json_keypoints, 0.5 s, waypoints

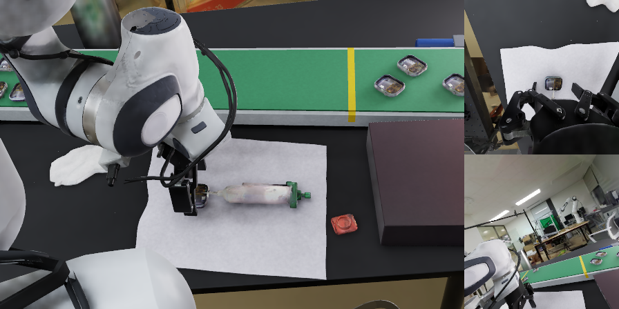R 402 -16 20, 0 1 -100, 100 -2 0, 88. Camera -123 -204 748, 63 14 -76, 9 -99 -11
{"arm": {"points": [402.7, -16.3, 140.0, 348.2, -14.7, 20.2, 456.0, -16.6, 19.7]}}

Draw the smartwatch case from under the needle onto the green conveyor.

{"arm": {"points": [402.3, -15.8, 137.7, 347.6, -14.2, 18.1, 455.6, -16.8, 17.4]}}
